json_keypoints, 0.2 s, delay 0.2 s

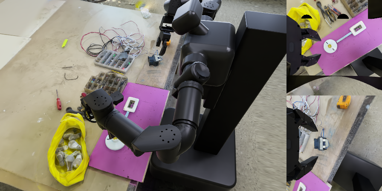R 259 -353 118, 24 10 -97, -41 91 -1, 107. L 330 403 169, 0 0 -100, -83 55 0, 62. Camera 30 816 995, 19 -63 -75, -96 -29 0
{"right": {"points": [230.6, -365.3, 234.3, 285.4, -411.2, 118.8, 233.0, -295.5, 117.8]}, "left": {"points": [330.4, 403.3, 289.3, 296.1, 425.5, 169.2, 364.4, 379.9, 169.4]}}

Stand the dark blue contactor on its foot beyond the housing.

{"right": {"points": [249.6, -358.9, 216.1, 305.8, -403.2, 101.1, 250.2, -290.2, 99.3]}, "left": {"points": [330.5, 403.7, 289.4, 296.3, 425.7, 169.3, 364.7, 380.2, 169.6]}}
